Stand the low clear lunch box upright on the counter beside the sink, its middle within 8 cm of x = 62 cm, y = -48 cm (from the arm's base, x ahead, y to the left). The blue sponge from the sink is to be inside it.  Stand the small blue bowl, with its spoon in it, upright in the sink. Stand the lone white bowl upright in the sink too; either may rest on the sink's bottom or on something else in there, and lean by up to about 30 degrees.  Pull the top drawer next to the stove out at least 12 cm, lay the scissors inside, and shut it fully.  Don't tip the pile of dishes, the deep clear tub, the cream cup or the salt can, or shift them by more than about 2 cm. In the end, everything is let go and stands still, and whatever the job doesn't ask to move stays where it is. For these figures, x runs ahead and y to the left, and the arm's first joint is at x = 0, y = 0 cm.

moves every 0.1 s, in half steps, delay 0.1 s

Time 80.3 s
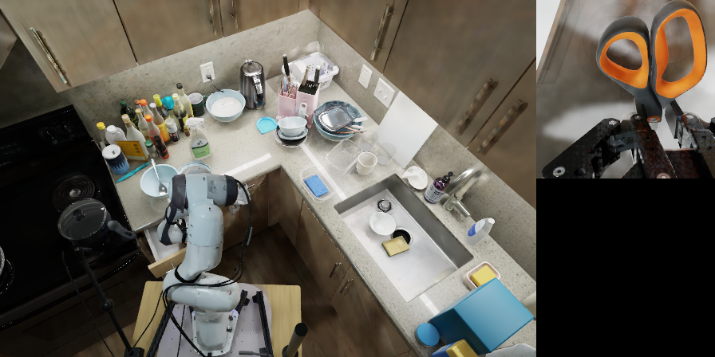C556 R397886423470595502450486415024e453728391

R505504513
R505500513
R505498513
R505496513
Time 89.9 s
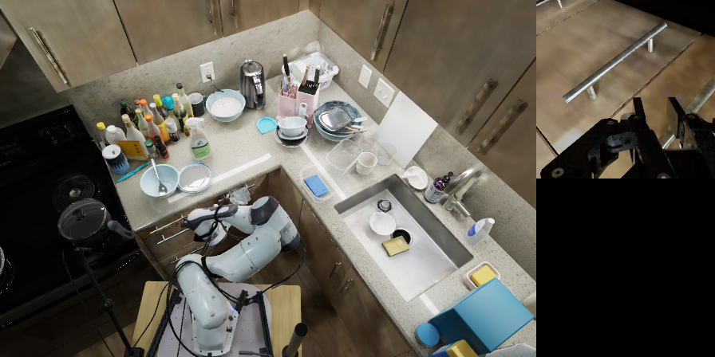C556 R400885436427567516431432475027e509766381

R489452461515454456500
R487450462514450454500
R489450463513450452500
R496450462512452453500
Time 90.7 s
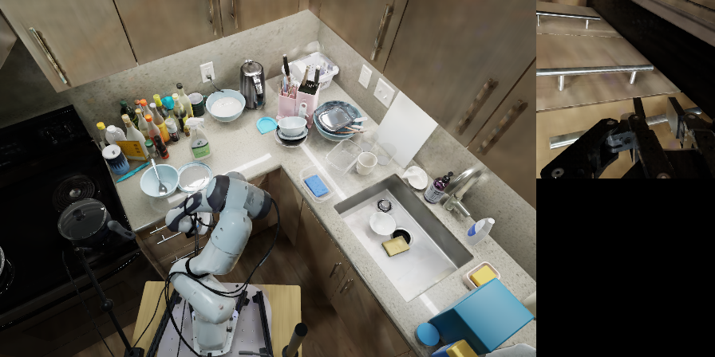C556 R392874427450587497435460436027e479732387

R503452467514458454500
R504452469516456453500
R506452472517456455500
R502446478518458457500
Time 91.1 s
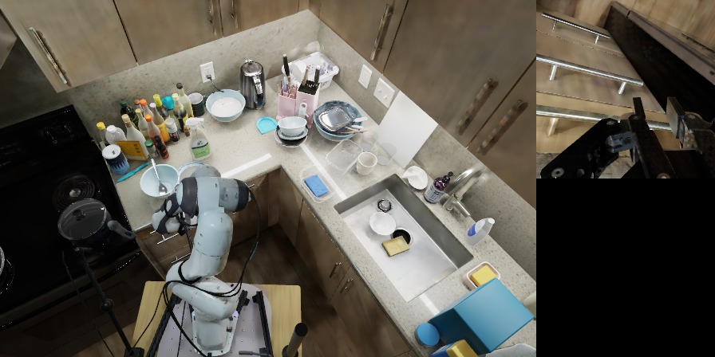C556 R389868422468594493445475420027e461718381

R500442487519458459500
R490426512527460461517
R482410539532462465517
R472394567539468471514
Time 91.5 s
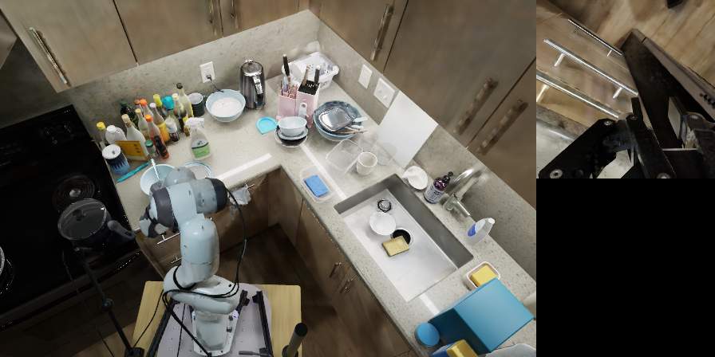C556 R386861420487599496461492408036e447710371

R468386585542472476500
R463384594541474479500
R461384595540474481500
R459388594539476484500
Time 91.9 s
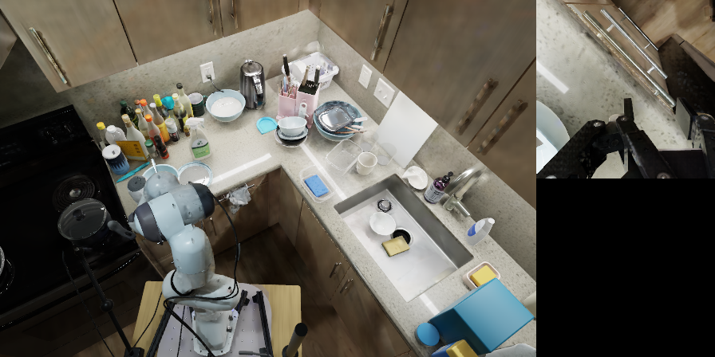C556 R380846432498599515476514404044e440705360

R457392590537476485500
R466428565528482488500
R477464542516490492500
R484492522509494495500
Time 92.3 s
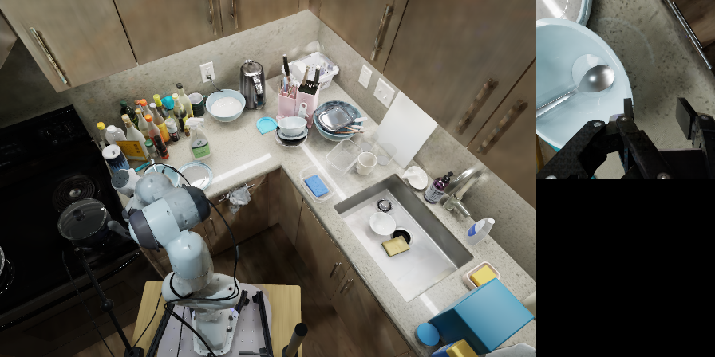C556 R375832444502595532488532406044e438703355

R490508515505494497500
R486516512504494498500
R484516508
R481514503
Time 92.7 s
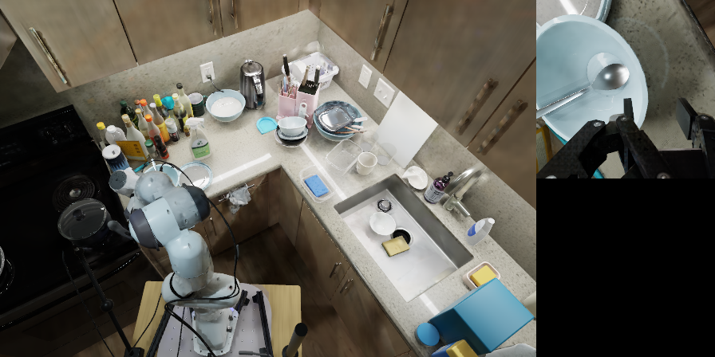C556 R375831448504593538491538408044e438703356

R482510500
R482506500
R483504498
R485504497
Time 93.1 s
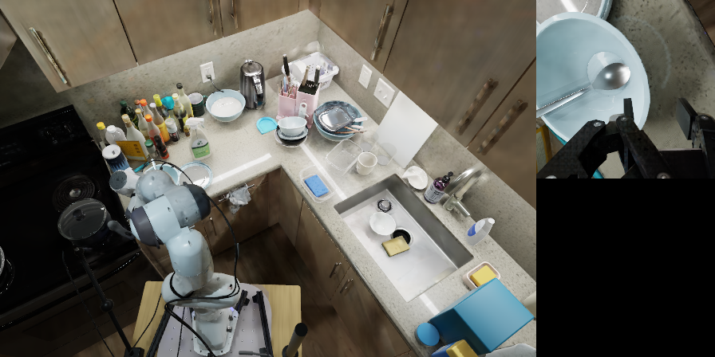C556 R374832449504593538492538408044e438704358

R487504498
R492504497
R497502499
hold
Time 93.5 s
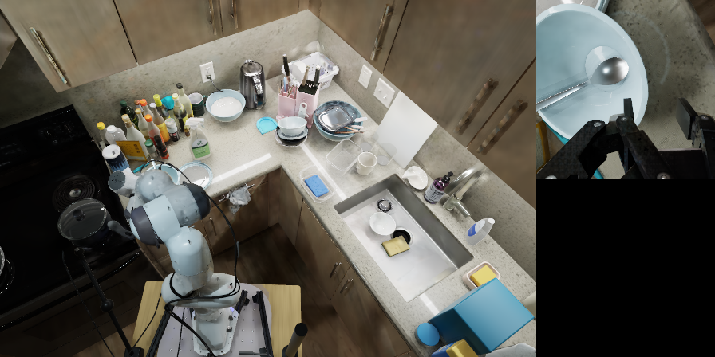C556 R373832449503593537492538408044e438704359

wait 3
R501522511
R504542521500502500500
R503544523
R501552524
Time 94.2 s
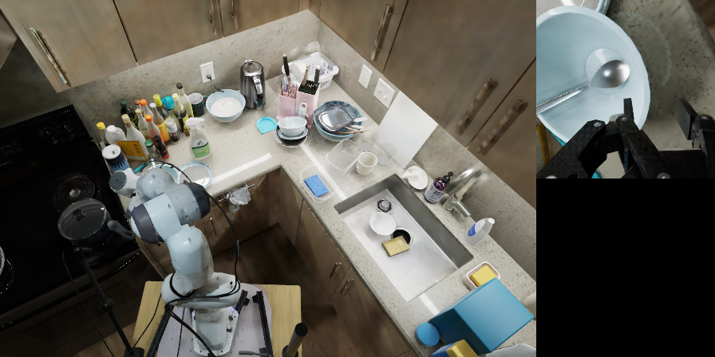C556 R374835450504593538492538408044e438705361

R497550524
R494544523
R492536520
R490530516
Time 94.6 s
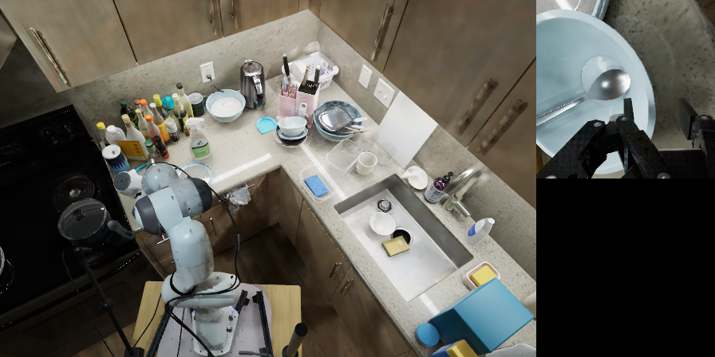C556 R375842453505593537492537407044e438709368

R491524514
R493520513
R492518511
R492518511
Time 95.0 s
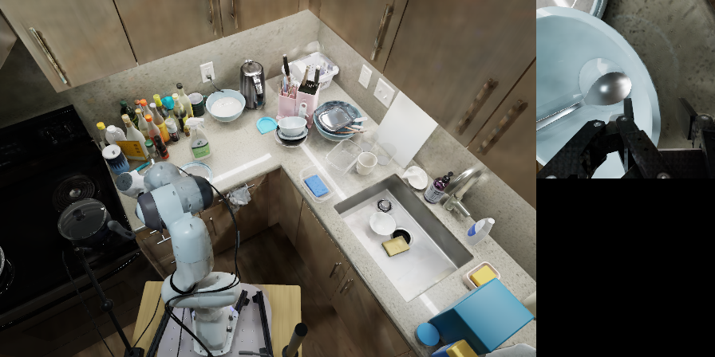C556 R375845454505593536492537407044e438711372

R492518511
R493512508
R492508506
R493502504502500504460
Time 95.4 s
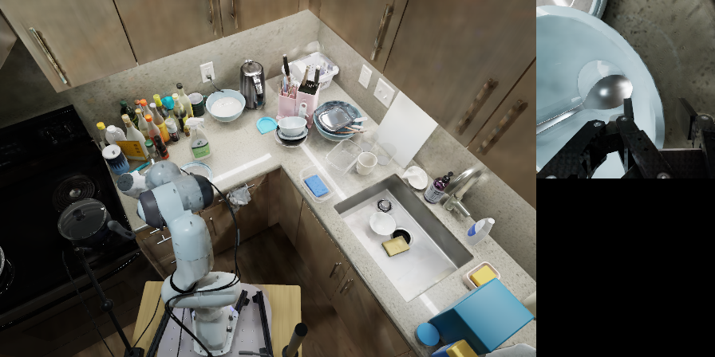C556 R375848455505593536492537407044e437713374

R492498502502500504460
R492498502502500504460
R494498501502498504470
R494498501502498504481
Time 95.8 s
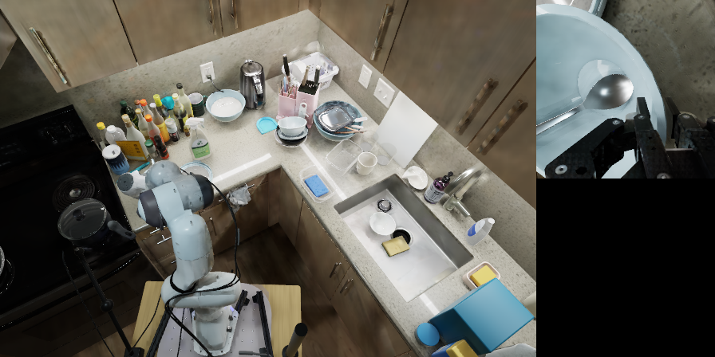C556 R375848456505593537491537407014e437713375

R496500500502498504491
R497500499501500502494
R499500498501500502494
R501500497498500501494
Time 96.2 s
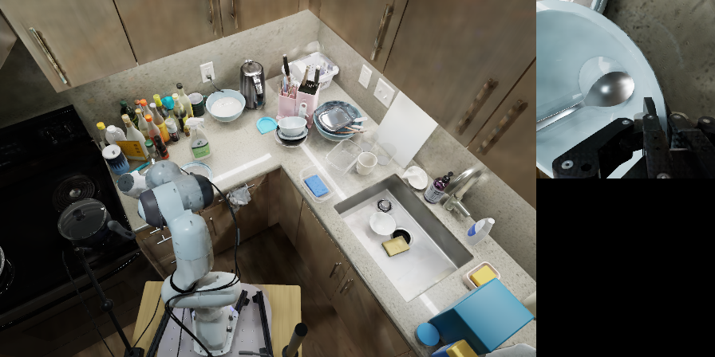C556 R374848456504593537491538408006e437713375

hold
R510462485
R518424475
R550392462498506501494
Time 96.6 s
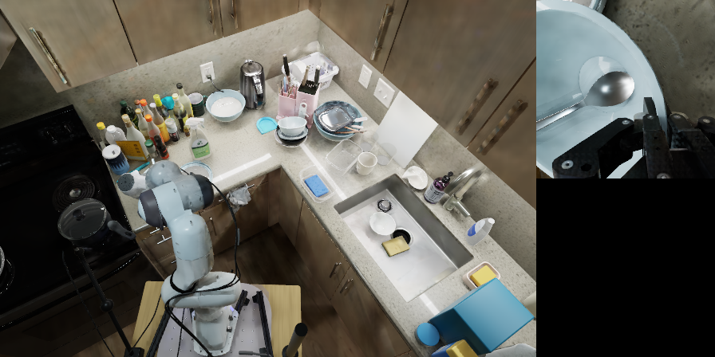C556 R373847456503593537490537408006e438712373

R582366455501510497494
R582392459504508495494
R598422458503510494494
R604454457502512495494
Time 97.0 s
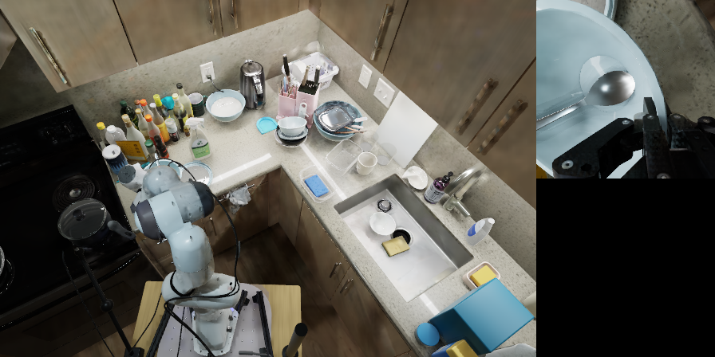C556 R379833453502593535484535408006e440705361

R612470460498514496494
R594478469498512496494
R596480472498512496494
R597482474501514497494
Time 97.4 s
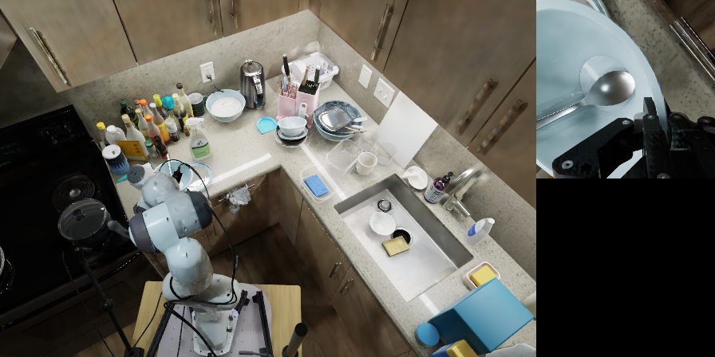C556 R392830450505594534477534409006e440701350

R606482474499516498494
R594484478501514497494
R599484478501514497494
R601484477501514497494
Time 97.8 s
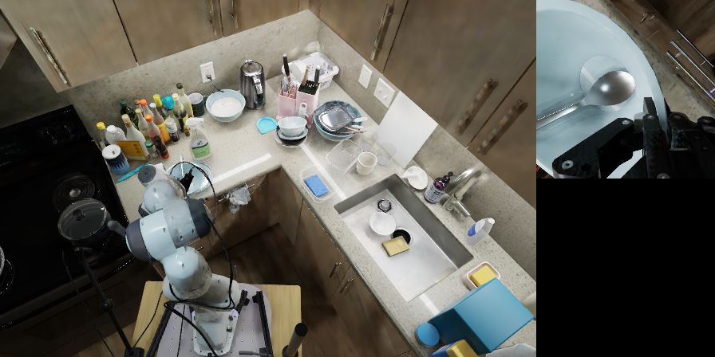C556 R403830448506595532470532410006e440700345

R609484475499516498494
R593484479499514498494
R594484478499514498494
R596486477499514498494
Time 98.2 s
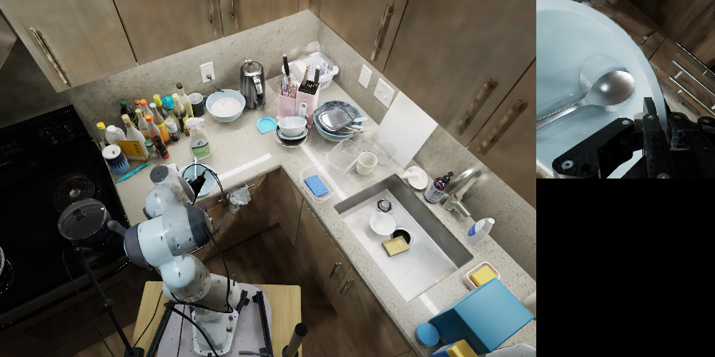C556 R416829446509595530462531413006e440699339

R604486475499516498494
R590488478499514498494
R592488477499514498494
R593488476499516498494
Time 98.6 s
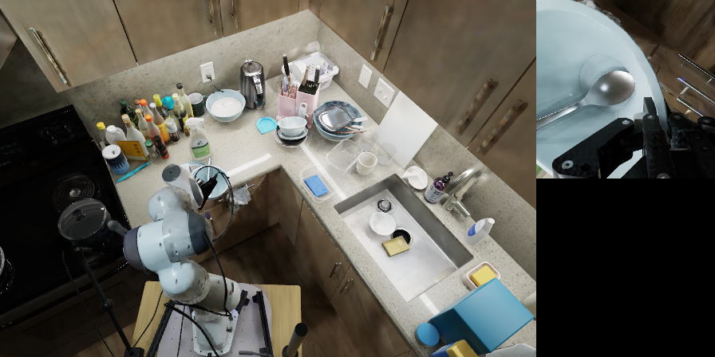C556 R429829444511595528453530417006e441698335

R603488473497516499494
R589488476499514498494e508498464
R591488475497514499494e509498466
R590488473497514499494
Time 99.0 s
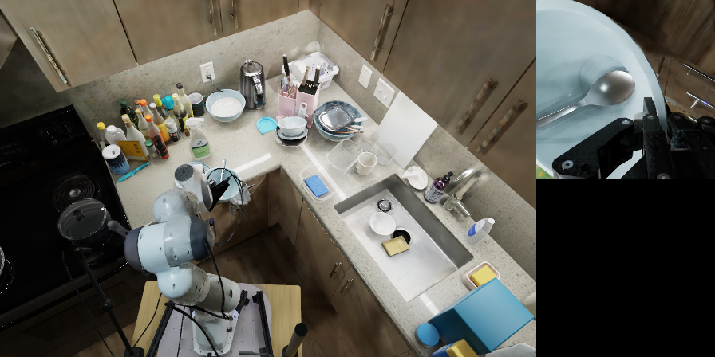C556 R442828443512596526445529422006e442698333

R595488471496516500494
R577488471497512499494
R581488469496512500494
R585488469495514498494
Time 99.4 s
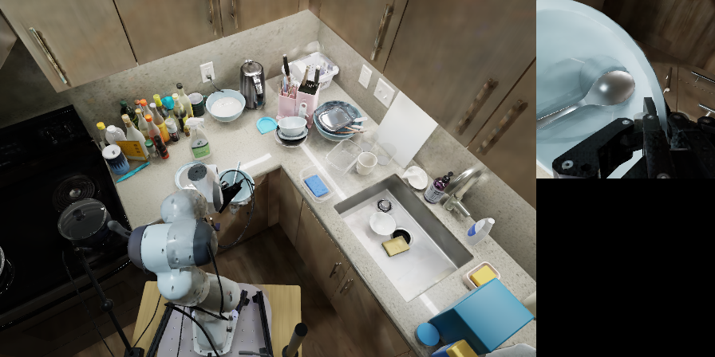C556 R455828441514596525438528427006e445697332

R596488468493516499494
R584490470493514499494
R585490469494514501494
R586488471494516501494
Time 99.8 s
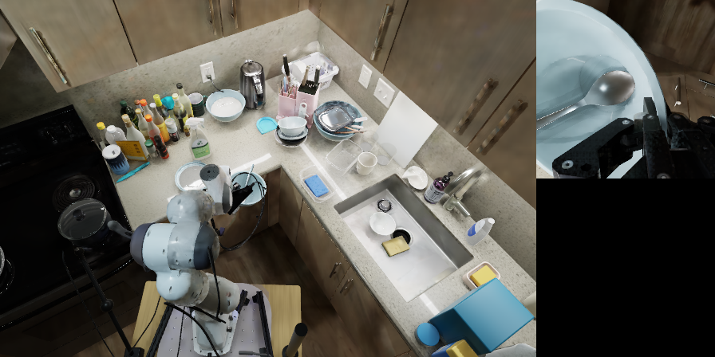C556 R466828439515596523432527431006e446697332

R595488471492518502494
R581488473492514502494
R583488477492514502494
R584488479492514502494
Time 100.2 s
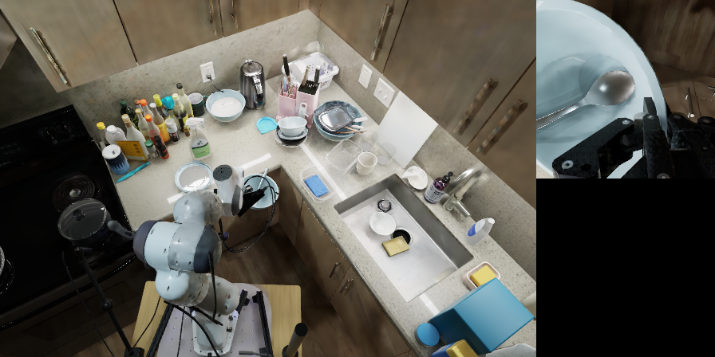C556 R480827436516597520425526439006e448697332

R593490479493516504494
R579492483493514504494
R582494484493514504494
R583496486491514505494
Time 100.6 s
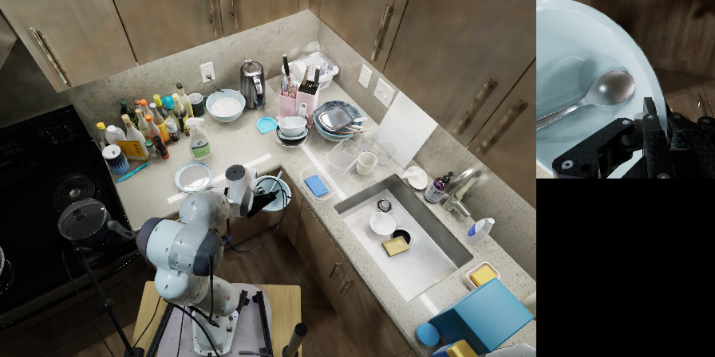C556 R492826434518597518420525445006e449697332

R592496486491516505494
R579496488491514505494
R581498487491514505494
R583498486491514505494
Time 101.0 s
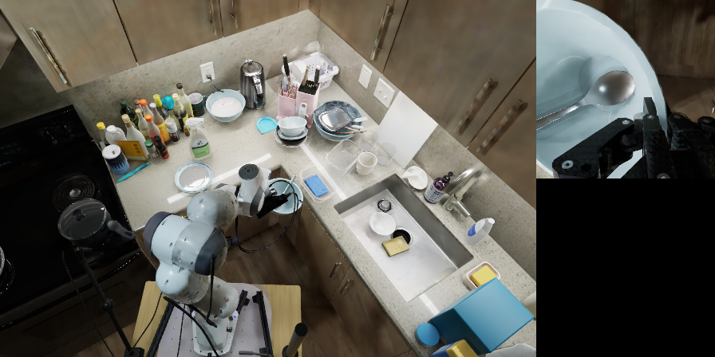C556 R505826432518597515415524453006e452698334

R591496484492516506494
R578496486492512506494
R582496484494514505494
R582496484493514504494
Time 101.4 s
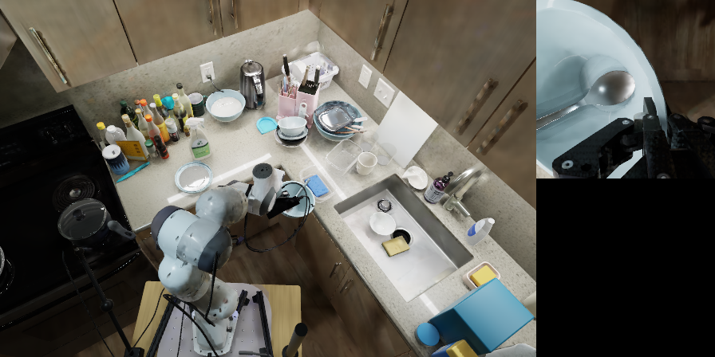C556 R517825430519597512411522460006e455698338

R589496481493516504494
R575496483493514504494
R578496482493514504494
R581496478493514504494
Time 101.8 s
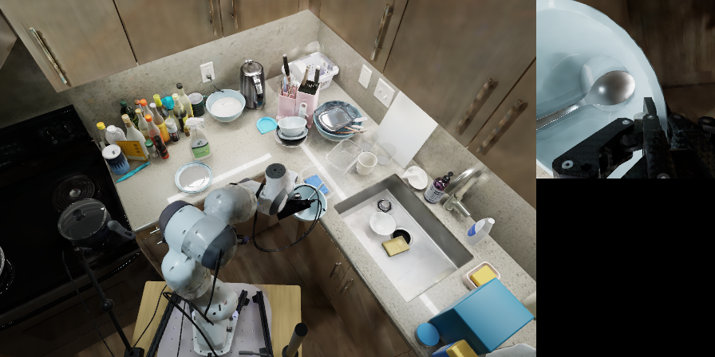C556 R529825427520598510408522468006e459699341

R591496475493518504494
R577496478495514503494
R578496477495516503494
R578496477495516503494
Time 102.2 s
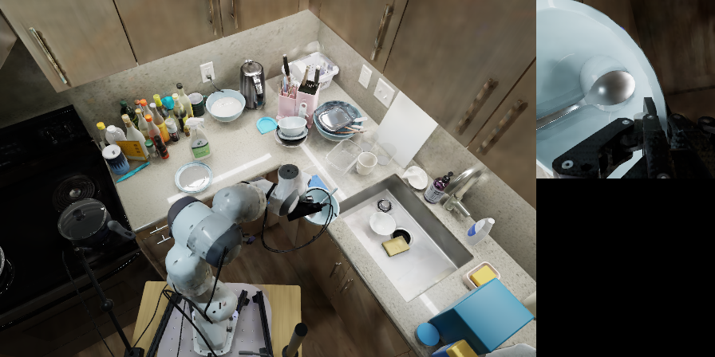C556 R541825424521597508405522476006e462700344

R586494475495518503494
R575494479495516503494
R577496478495518503494
R578496477495518503494
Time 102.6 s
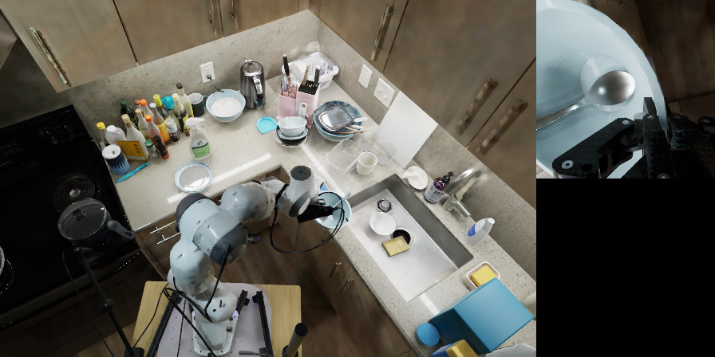C556 R552824420523597506404523483006e466701346

R586496475496520502494
R575496479496518502494
R577498478496518502494
R579498479497520504494
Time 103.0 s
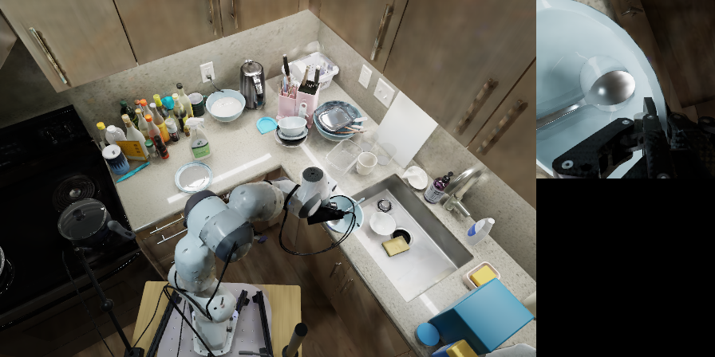C556 R565824416525597503404525492006e471703349

R587496477497522504494
R573496480497518504494
R576498481497518504494
R577498480497520504494
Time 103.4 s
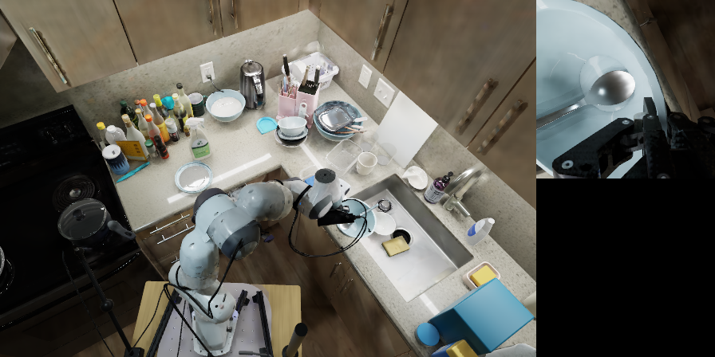C556 R577823412527596500404527500006e475705352

R585498478497522504494
R572498483498518505494
R577498483498520505494
R581498482498520505494
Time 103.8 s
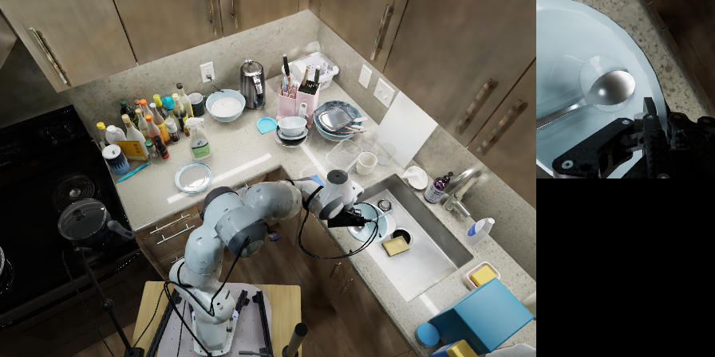C556 R589823409528596497404528509006e480708355

R589498481498522505494
R573500484498518505494
R577500483500518504494
R579502483500520504494
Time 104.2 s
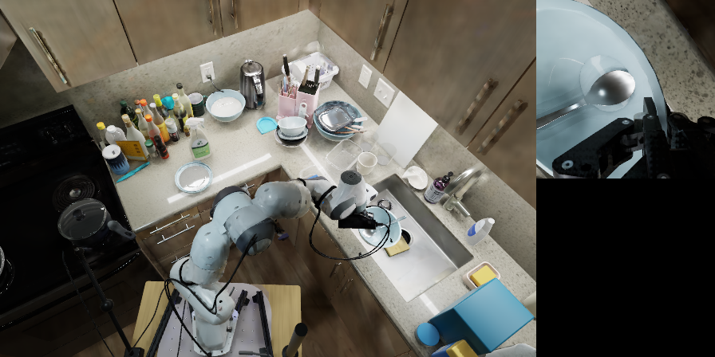C556 R601822405528596494406529517006e486712358

R586500480500522504494e552548529
R571500485500518504494
R576500485500518504494
R578502486500518504494
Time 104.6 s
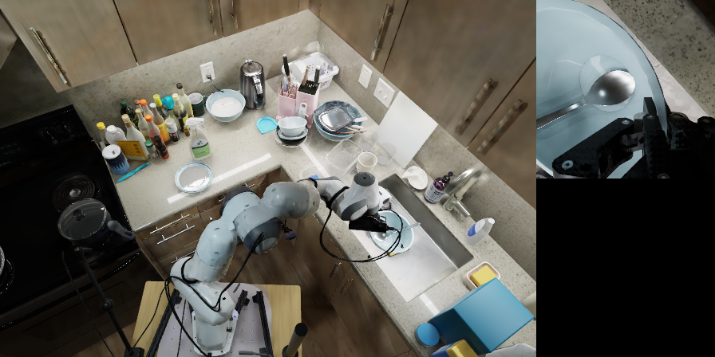C556 R612821401529595491408530526006e492717361

R588500483500520504494
R574502486500518504494
R578504484500518504494
R581508482500520504494
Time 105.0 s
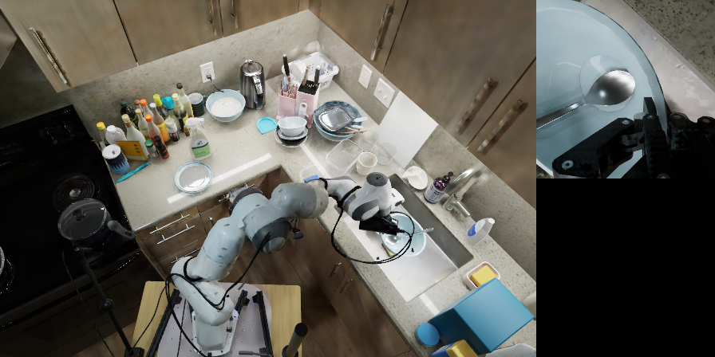C556 R622821398529595489411532533006e497723363

R589508481502522504494
R574508486502518504494
R574524486502518504494
R574540486502518504494
